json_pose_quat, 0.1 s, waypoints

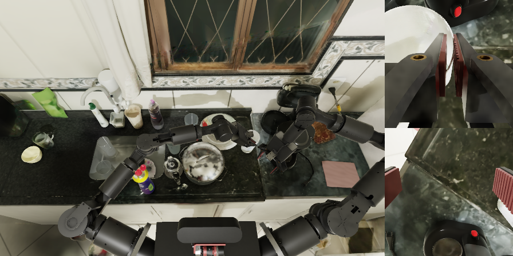R 297 -302 242, -10 14 -99, 82 58 0, 84. L 453 -286 167, 9 -61 -79, -100 -5 -8, 6. Camera -86 34 1227, 52 1 -86, 0 -100 -1
{"right": {"position": [0.297, -0.302, 0.242], "rotation": [0.074, -0.457, -0.885, -0.040], "gripper": 0.084}, "left": {"position": [0.453, -0.286, 0.167], "rotation": [0.197, 0.678, -0.659, 0.259], "gripper": 0.006}}

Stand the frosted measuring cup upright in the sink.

{"right": {"position": [0.297, -0.301, 0.242], "rotation": [0.080, -0.453, -0.887, -0.037], "gripper": 0.086}, "left": {"position": [0.453, -0.285, 0.176], "rotation": [0.204, 0.677, -0.655, 0.265], "gripper": 0.002}}
